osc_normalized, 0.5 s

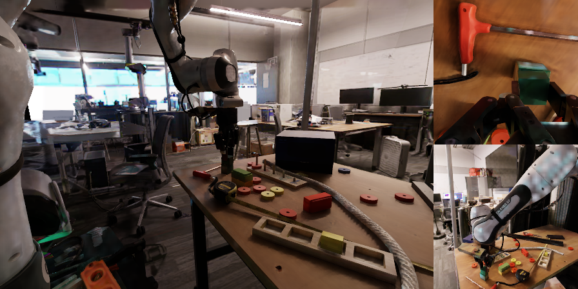R 573 230 63, 0 1 -100, 95 31 0, 33. Camera 78 -308 255, 63 75 -20, 77 -64 -3

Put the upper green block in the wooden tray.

[-0.063, -0.139, 0.190, 0.000, 0.000, 0.000, 1.00]
